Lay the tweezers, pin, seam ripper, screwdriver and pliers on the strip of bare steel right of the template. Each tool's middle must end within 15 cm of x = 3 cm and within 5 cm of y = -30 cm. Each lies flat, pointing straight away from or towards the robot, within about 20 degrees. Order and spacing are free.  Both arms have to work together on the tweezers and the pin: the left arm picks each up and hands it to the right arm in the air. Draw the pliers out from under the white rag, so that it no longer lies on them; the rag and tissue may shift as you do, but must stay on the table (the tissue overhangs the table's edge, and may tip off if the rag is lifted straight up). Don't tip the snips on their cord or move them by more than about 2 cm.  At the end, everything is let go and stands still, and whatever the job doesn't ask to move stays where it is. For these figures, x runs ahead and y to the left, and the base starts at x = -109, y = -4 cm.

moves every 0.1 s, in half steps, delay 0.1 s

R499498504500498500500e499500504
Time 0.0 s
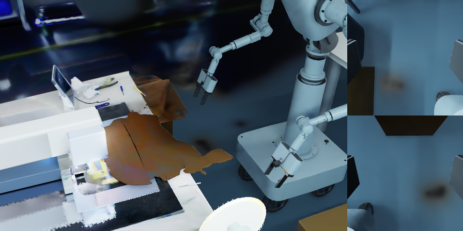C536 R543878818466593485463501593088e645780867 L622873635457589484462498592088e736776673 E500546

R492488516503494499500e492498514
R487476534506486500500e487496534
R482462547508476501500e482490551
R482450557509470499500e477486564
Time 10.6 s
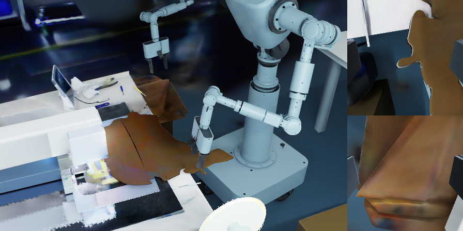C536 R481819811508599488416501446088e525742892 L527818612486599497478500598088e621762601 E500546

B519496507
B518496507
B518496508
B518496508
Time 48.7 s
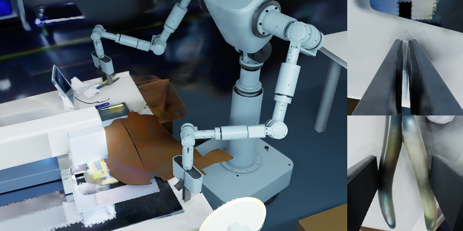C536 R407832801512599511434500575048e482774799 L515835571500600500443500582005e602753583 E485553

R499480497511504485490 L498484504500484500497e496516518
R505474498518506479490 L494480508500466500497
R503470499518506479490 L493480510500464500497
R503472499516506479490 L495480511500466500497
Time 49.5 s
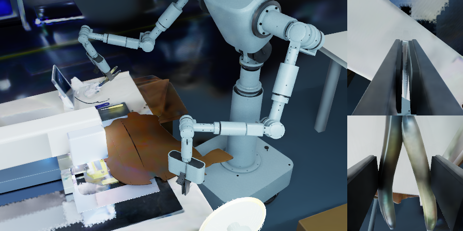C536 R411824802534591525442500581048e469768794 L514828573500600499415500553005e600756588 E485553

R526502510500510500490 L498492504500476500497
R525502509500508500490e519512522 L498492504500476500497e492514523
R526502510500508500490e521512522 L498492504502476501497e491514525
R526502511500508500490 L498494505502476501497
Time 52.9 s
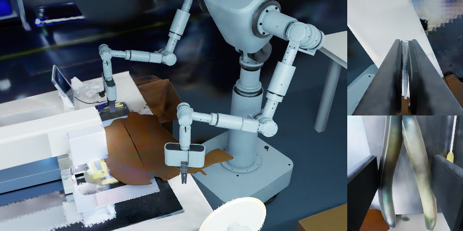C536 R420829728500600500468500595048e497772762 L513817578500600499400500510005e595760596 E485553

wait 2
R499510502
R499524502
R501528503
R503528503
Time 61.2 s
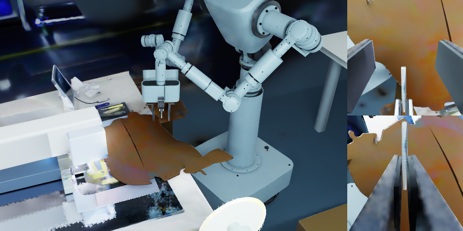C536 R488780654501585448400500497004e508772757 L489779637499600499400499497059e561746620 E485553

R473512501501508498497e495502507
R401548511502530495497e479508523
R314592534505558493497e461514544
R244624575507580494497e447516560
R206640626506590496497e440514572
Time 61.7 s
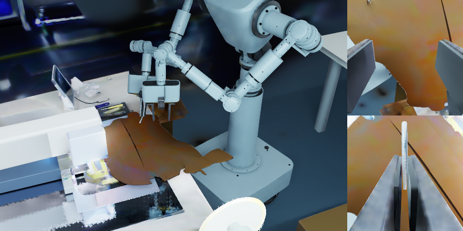C536 R459793659488586450404503529004e502774762 L489779637499600499400499497059e561746620 E485553

R328582588503550499497e464508545
R331578613504550502497e464504547
R254602680502578505497e447502566
R349564628503546503497e465500544
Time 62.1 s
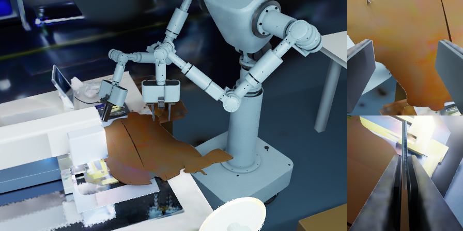C536 R410815684464586464432503573004e493775774 L489779637499600500400499497059e561746620 E485553

R383548619500536504497e474500539
R356552648499548506497e466498546
R397536618502534505497e474496534
R465512544501512503497e492500514
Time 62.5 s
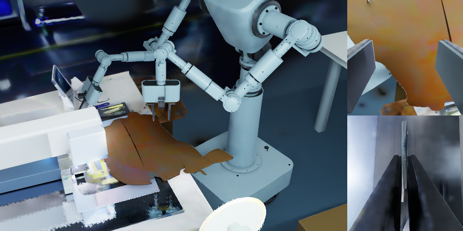C536 R379826714451585479460500592004e485775783 L489779637499600500400499497059e561746620 E485553

R497502507
hold
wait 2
R500512500
R503524499
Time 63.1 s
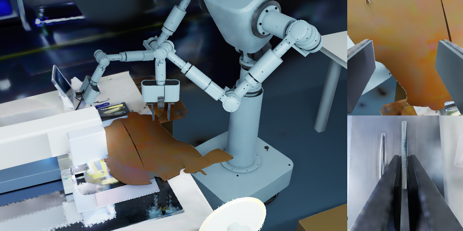C536 R377828718450584481463499593004e485775785 L488779638499600500400499497059e561746620 E485553

R503528499
R503528499
R503520499
R503516499
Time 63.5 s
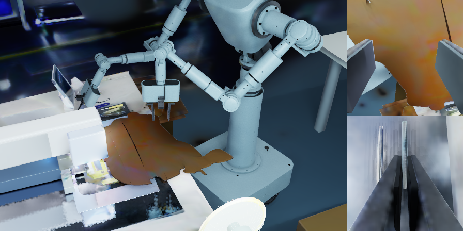C536 R377833717450584481463500593004e486776785 L488779638499600500400499497059e561746620 E485553

R502514501
R502508501500500500519
R500502500500500500519
R500500500500500500507
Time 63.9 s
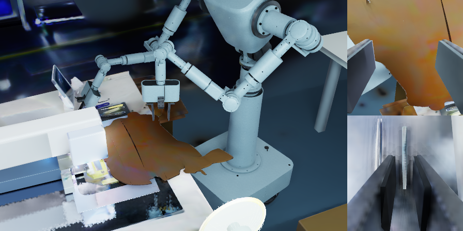C536 R377835717450584481463500593019e486776785 L488779638499600500400499497059e561746620 E485553

hold
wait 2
R500490500
R500476500
R498484499
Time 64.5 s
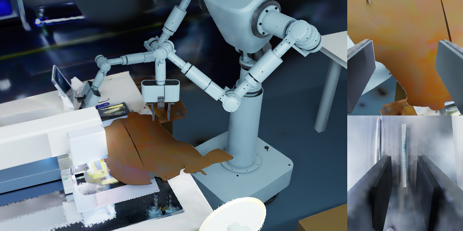C536 R378834717450585481463500593023e486776785 L488779638499600500400499497059e561746620 E485553

R498484499500500500528
R501476498500500500528
R499472497500500500511
R498472499
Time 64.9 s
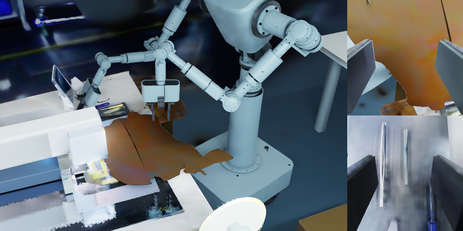C536 R379831717451585481463500593051e486776785 L488779638499600500400499497059e561746620 E485553

R498470499e503498488
R500472500e506500487
R501480498
R499492497
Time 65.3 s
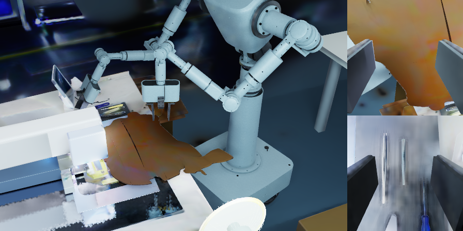C536 R378825718451585481464499593051e486775784 L489779638499600500400499497059e561746620 E485553

hold
hold
hold
hold
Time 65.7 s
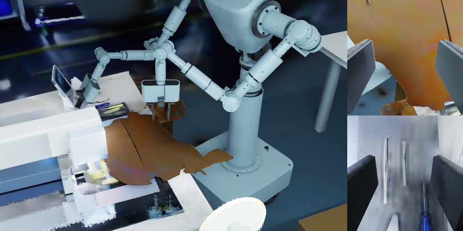C536 R378824717451585481464500593051e486775783 L489779638499600500400499497059e561746620 E485553

hold
hold
hold
hold
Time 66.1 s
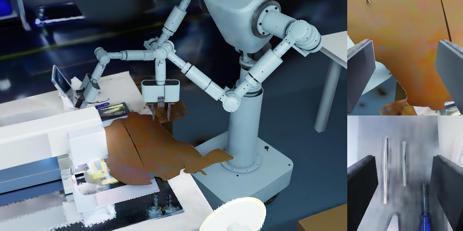C536 R378824717451585481464500593051e486775783 L489779638499600500400499497059e561746620 E485553

hold
hold
hold
hold
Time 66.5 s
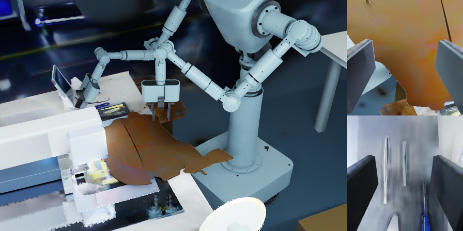C536 R378824717451585481464500593051e486775783 L489779638499600500400499497059e561746620 E485553

hold
hold
hold
hold
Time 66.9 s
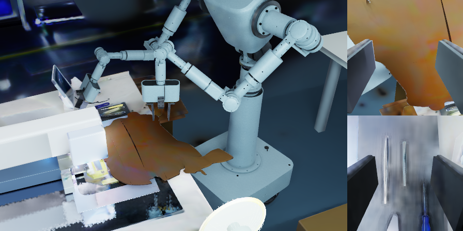C536 R378824717451585481464500593051e486775783 L489779638499600500400499497059e561746620 E485553

done
